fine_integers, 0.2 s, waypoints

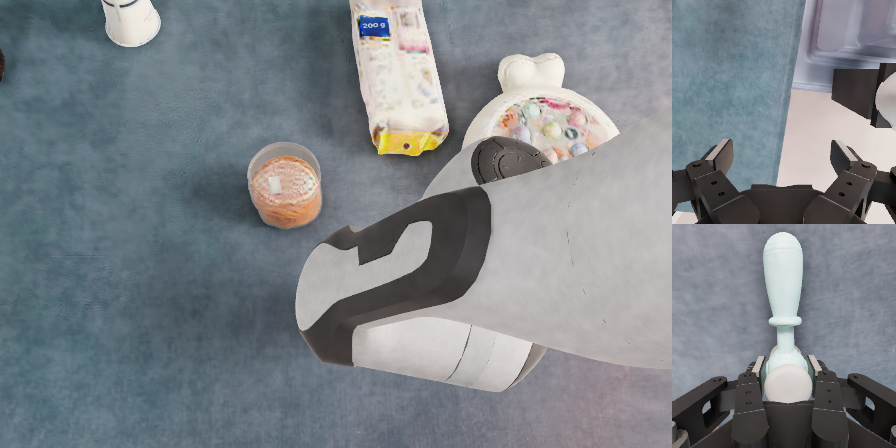R 418 -101 45, 7 23 -97, -95 31 1, 35. L 325 256 315, -3 1 -100, -100 -1 3, 85. Camera 129 -6 879, 43 -6 -90, -15 -99 0
41820,-10073,4531,-17303,23828,2141,3473,32508,25574,31536,22255,-21954,-473,8497

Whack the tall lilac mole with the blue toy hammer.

41750,-10163,4709,-17302,23819,2129,18,32504,25575,31532,22254,-21953,-474,8500
